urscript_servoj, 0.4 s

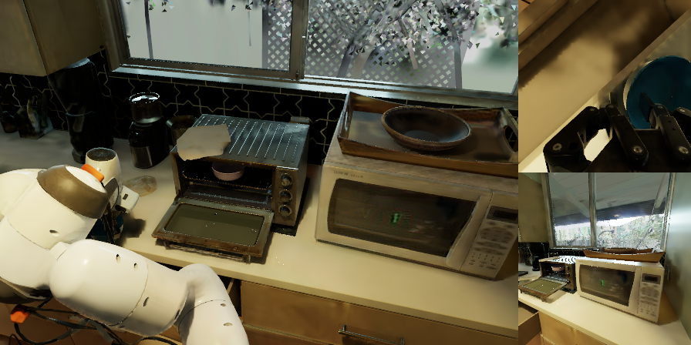R joints -45 -40 103 -127 65 137 51, 286 517 39, 7 25 -97, 55 80 25, 37. Camera -362 -245 862, 77 30 -56, 36 -93 0
servoj([-0.7908, -0.6987, 1.8041, -2.2134, 1.1295, 2.3857, 0.8941])
rq_move(149)

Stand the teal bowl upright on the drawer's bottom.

servoj([-0.7851, -0.6907, 1.8003, -2.2212, 1.1380, 2.3910, 0.8871])
rq_move(255)
